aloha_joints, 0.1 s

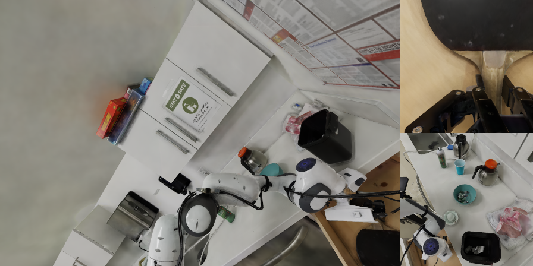R joints -20 62 -12 -91 21 150 -38, 562 -342 -146, 0 0 -100, 12 99 0, 26. Camera 108 -664 597, 66 75 -7, 40 -43 -81
[-0.350, 1.074, -0.205, -1.585, 0.369, 2.622, -0.671, 0.29]

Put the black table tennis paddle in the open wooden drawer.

[-0.342, 1.068, -0.212, -1.595, 0.366, 2.622, -0.665, 0.46]
